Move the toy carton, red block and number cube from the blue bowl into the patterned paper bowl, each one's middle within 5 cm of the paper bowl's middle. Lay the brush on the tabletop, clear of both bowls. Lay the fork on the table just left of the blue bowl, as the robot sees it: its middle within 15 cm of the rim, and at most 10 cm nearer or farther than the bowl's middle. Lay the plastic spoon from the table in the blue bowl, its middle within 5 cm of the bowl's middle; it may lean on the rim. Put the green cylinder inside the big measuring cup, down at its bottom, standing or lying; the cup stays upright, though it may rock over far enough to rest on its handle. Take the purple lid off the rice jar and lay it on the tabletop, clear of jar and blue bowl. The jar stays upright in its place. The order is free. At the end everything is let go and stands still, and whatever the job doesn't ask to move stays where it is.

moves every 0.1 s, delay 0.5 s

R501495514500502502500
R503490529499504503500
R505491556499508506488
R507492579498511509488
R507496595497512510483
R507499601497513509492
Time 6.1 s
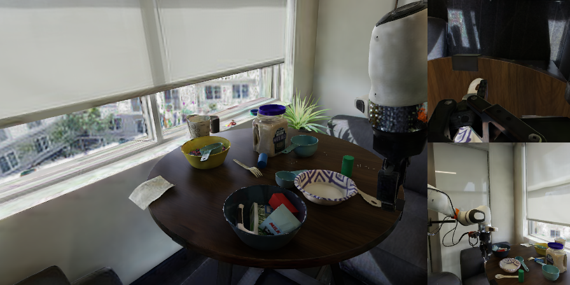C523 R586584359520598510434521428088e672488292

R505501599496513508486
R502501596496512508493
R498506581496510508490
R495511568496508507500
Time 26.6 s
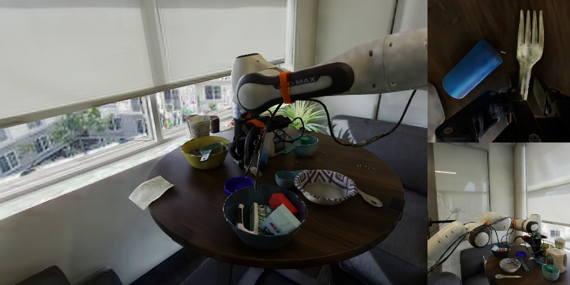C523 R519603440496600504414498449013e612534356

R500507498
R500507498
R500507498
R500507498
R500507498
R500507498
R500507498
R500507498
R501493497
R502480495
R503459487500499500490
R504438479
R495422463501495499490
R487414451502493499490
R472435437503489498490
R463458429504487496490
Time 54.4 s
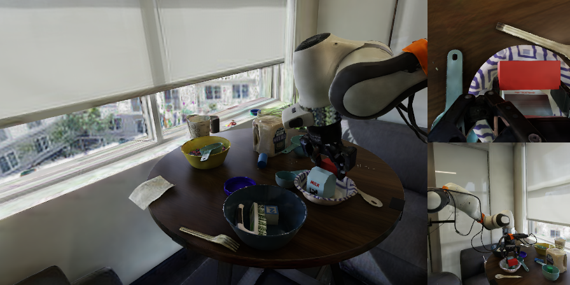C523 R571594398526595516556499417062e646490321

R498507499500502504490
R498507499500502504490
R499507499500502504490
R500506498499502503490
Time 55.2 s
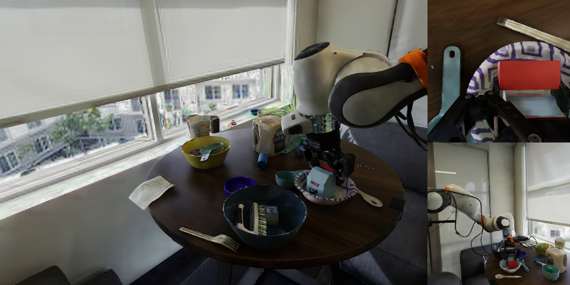C523 R571597399524596516556499417062e646491322

hold
hold
hold
hold
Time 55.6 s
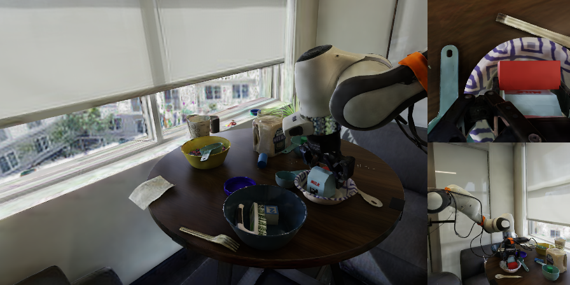C523 R571598398523596514554500416062e646491322

hold
hold
R500500499500500500514
R500500500500500500511
R500500500500500500511
R499500500500500500506
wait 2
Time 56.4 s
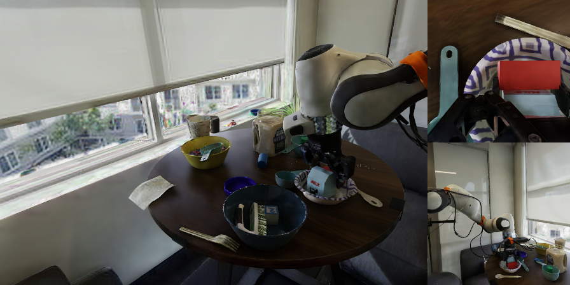C523 R571598398523596514554500416062e646491321

R500489501
R501477501
R501455501
R501437501500501500500
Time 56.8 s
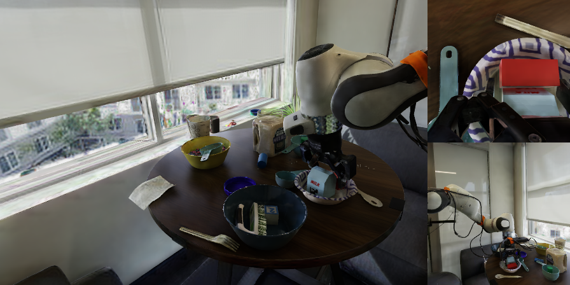C523 R571597398523596515554500416073e647490321

R489440493501514505495
R477452484503526510495
R468475477503538512493
R464493473503543513500
R463503473502546513493
R460506475502547514500
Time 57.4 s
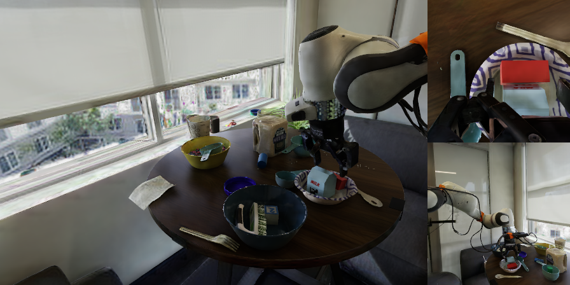C523 R571584398520597515550503414072e650489318

R460508476500547515492
R460510476499547515500
R461511476498548515493
R461511475497548514500
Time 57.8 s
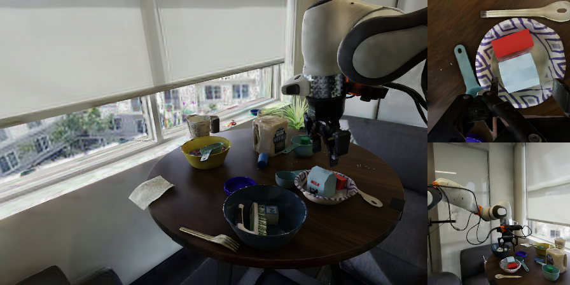C523 R560577390510599512504511401062e652488315

R460511474495548514493
R460511474494547513495
R460511474492547513492
R460511475490547513500
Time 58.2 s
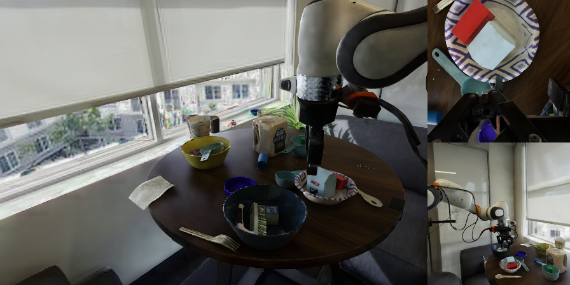C523 R550578383500600509461508408056e651488315

R459512475489547512493
R460512475488547512500
R462516476487544511493
R464520477487540510500
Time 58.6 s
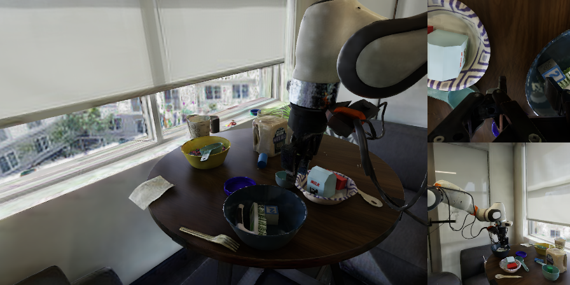C523 R538580374487599507418493443046e650488314

R475518484490527506500
R484514491494515503500
R491509496497506501500
R493506498498503500500
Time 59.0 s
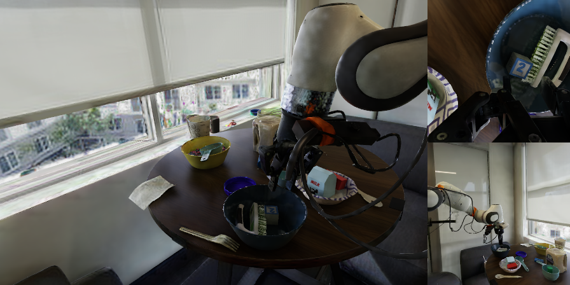C523 R529581367477597504404478483040e649489314

R495505498
R495506498
R495505498
R495504499
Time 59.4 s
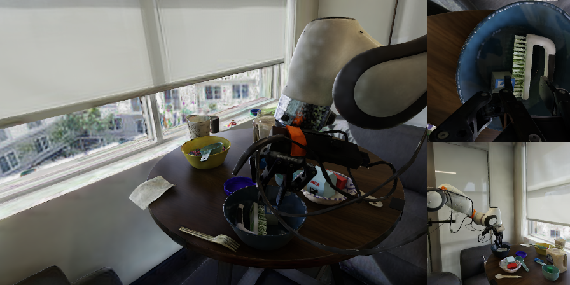C523 R524584364472596503404472507037e647489314

R495502500
R496499501
R497498501
R498498501
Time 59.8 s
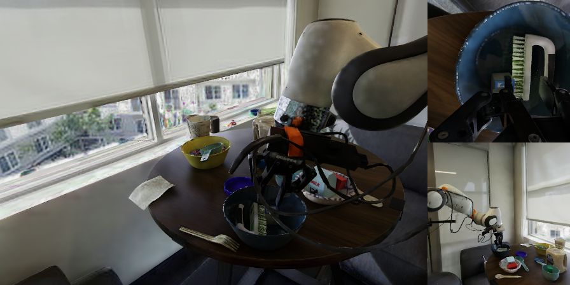C523 R523585363472596503404472509037e646489315

hold
hold
hold
hold
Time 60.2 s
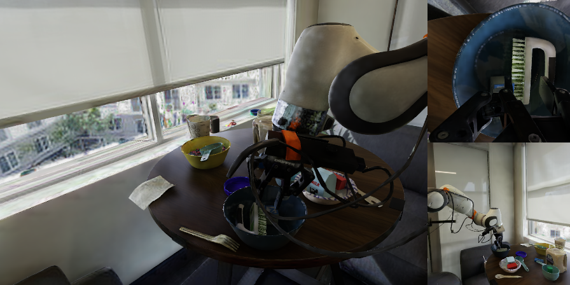C523 R522586363472596502404472509037e645490315

hold
hold
hold
hold
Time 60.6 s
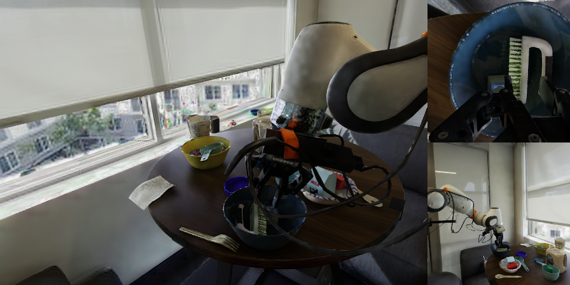C523 R522586363472596502404472509037e644490316

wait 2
R498512500
R494524500
R492531500
R489534502
R489529503
R491524503502500502500
R493517503503500502500
R494512503503500502500
R496507503503500502500
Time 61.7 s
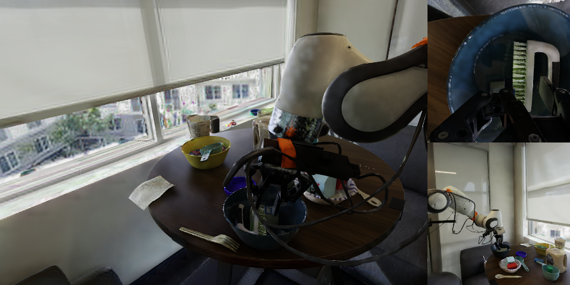C523 R521593363474596500404474509037e642491317

R498503504503500502500
R499501504503500502500
R499500504503500502500
R499500504503500501500
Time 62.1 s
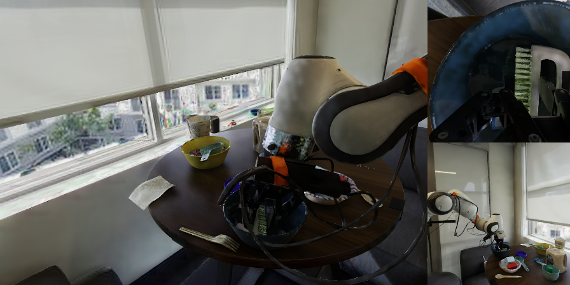C523 R519600363473596500404474509037e638493320

R500500503503500501500
R501501503
R501502502
R502502500
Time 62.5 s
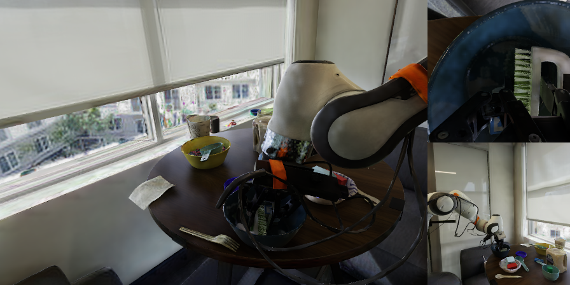C523 R518600363473596500404473509037e637493320

hold
hold
hold
hold
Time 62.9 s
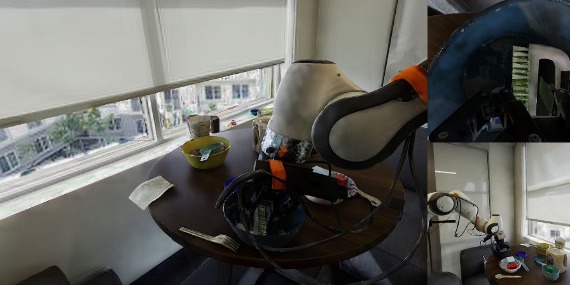C523 R518600364472596502404472508037e637493320

hold
hold
hold
hold
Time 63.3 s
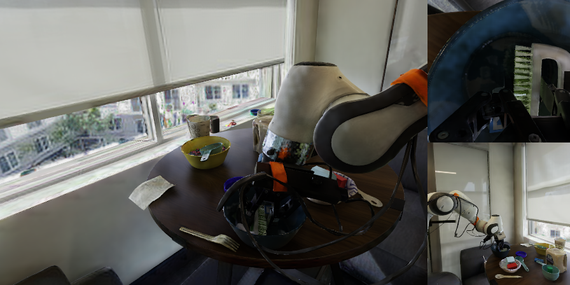C523 R518600363472596502404472508037e637493320

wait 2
R501498500500500500463
R501498500500500500463
R501498500500500500465
R501499500500500500474
R504484500500500500477
R507469500500500500477
R502446503499500499477
R497429507498500497490
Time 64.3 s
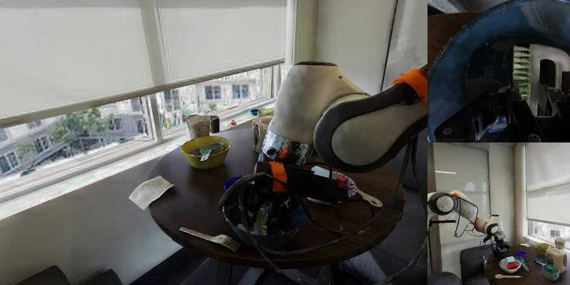C523 R518600363472596503404472508023e638493320

R474439523495501493490
R454457537494501490490
R454482536494501491490
R443504542493501490490
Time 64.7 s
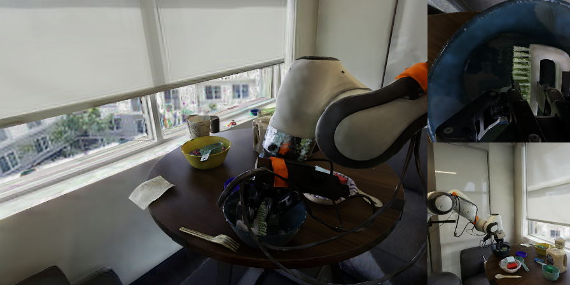C523 R518595364472596503404471508023e639492319

R452516535494500491490
R447516537494500491490
R454513532495500492490
R452522533494500492490
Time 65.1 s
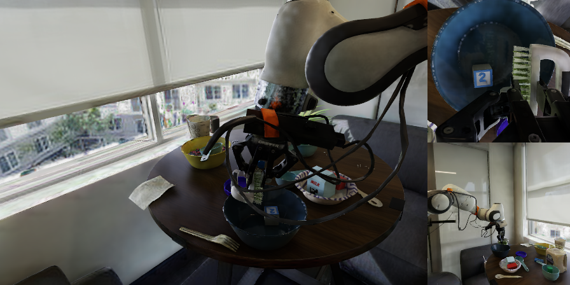C523 R513575369477597501403477510023e637494320

R451533532495500492490
R458533525496500493490
R464540519498500495490
R471541513
